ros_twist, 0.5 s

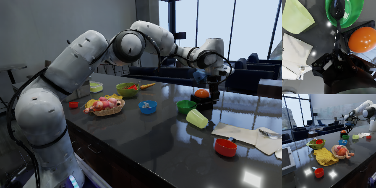R 741 -316 76, 13 -4 -99, 86 50 9, 19. Camera -110 -521 436, 70 62 -34, 64 -76 -7

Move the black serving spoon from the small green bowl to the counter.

twist: {linear: {x: -0.022, y: -0.011, z: 0.114}, angular: {x: 0.00, y: 0.00, z: 0.00}}
gripper: {position: 0.000}
